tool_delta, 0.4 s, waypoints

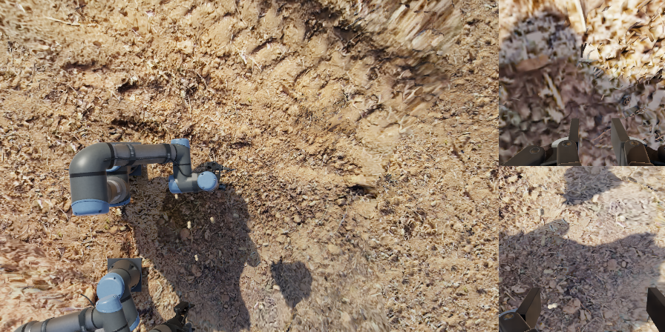R -182 1535 -580, 47 88 3, 1 2 -100, 87. L -135 1904 -97, -1 99 -11, 98 -2 -21, 29. Camera 1991, 2 100 0, 100 -2 0

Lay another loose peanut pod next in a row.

R500500500500500500501 L491362541499500504501
